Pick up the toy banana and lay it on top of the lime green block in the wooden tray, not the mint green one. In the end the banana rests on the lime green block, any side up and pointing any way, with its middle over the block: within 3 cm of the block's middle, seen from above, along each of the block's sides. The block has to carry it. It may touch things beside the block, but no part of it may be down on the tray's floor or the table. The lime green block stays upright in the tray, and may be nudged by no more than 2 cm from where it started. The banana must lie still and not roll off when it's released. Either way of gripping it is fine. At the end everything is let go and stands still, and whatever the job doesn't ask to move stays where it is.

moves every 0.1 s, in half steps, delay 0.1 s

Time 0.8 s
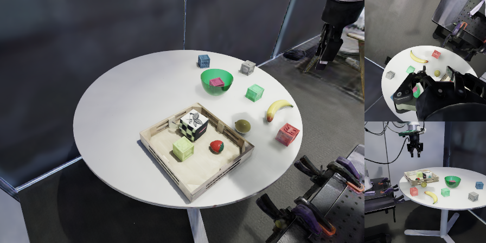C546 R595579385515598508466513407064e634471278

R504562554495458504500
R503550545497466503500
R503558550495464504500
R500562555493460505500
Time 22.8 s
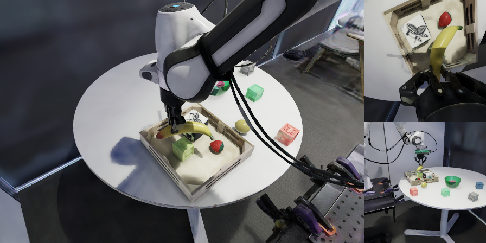C546 R491624362497600500534501406030e579495312

R490496478500502494490
R490496478500502494490
R495494480500502494490
R501492485500502494490
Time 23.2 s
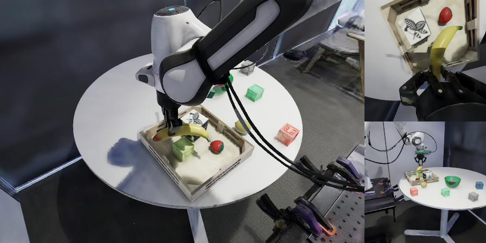C546 R488625361497600500534501406030e578496312

R504488488500502494490
R506488487500502494490
R506486487500502494490
R506486487500502494490
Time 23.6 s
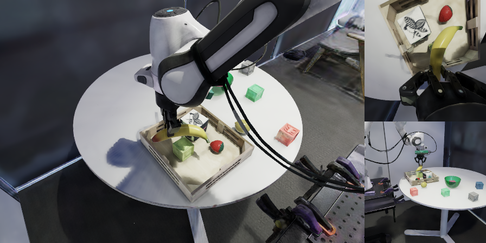C546 R488626360497600500534501406030e578496312

R505488490500502494490
R506488494
R508490497
R507492502
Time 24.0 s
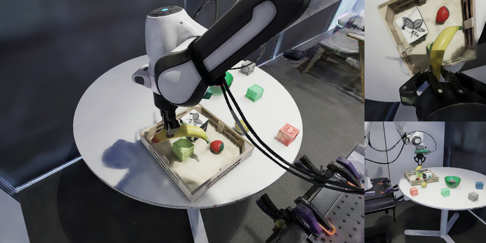C546 R488625359500600499533500406030e577496311

R507494502
R506496500
R504496499
R503498497
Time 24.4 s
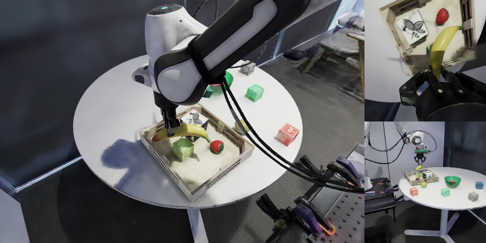C546 R488624359500600500533500406030e577496311

R503500497
R503502497
R503502497
R503502497
R503502497
hold
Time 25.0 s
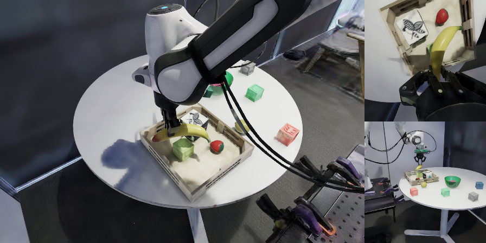C546 R488624359500600500533500406030e577496311

hold
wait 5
R496514501
R497528503
R495526504
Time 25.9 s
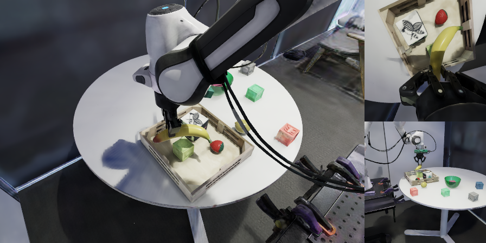C546 R489624359501600500533499406030e577496310

R494536506
R490540508
R490542508
R488542508
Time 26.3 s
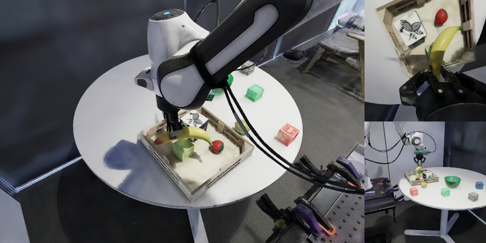C546 R490627358501600500533499406030e577496311

R489536510
R489534510
R489532510
R489534510
